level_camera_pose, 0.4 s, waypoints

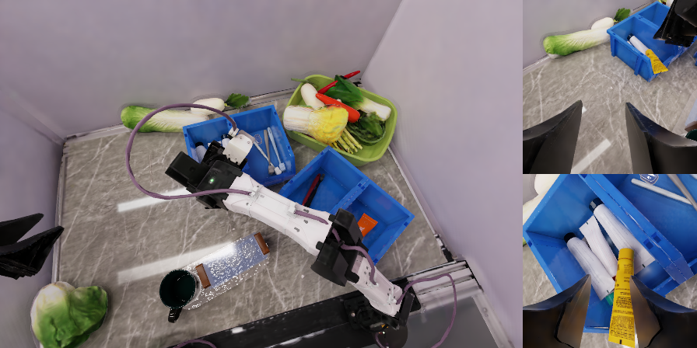R -109 615 304, 12 58 81, 86 35 -38, 48. L -407 451 96, 42 17 89, 91 0 -42, 50. Camera 758, 0 91 40, 100 0 0
R473654326512558581586535462048 L398613274542517589591500458050

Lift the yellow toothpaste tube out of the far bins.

R471657325511560579587532463048 L399613274542517589591500458050
